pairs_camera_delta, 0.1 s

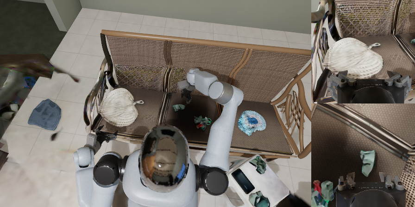R 208 -17 1369, -9 51 86, -31 -83 46, 63. L -291 159 1204, 27 -38 88, 94 29 -16, 102. Camera 1285, 2 -49 -87

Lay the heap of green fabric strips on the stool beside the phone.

R: position x=-6 y=-5 z=+6 rotation rx=+0.1 ry=-0.3 rz=-0.5 grip=-1
